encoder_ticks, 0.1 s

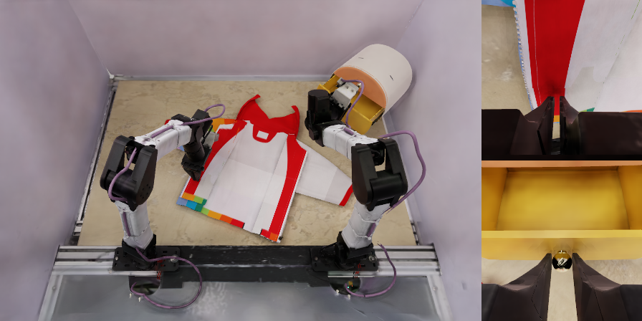R joints 13 106 65 11 55 26, 477 -330 143, 66 -69 -30, -73 -69 0, 21. L joints -24 109 73 -54 4 -5, 273 165 40, -4 -7 -100, -33 -94 8, 7. Camera -148 16 971, 46 0 -89, 0 -100 0
2196,3259,2783,2179,2675,2345,21,1770,3290,2883,1435,2098,1995,7

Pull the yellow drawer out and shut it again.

2217,3234,2773,2120,2691,2380,0,1770,3290,2883,1435,2098,1995,0
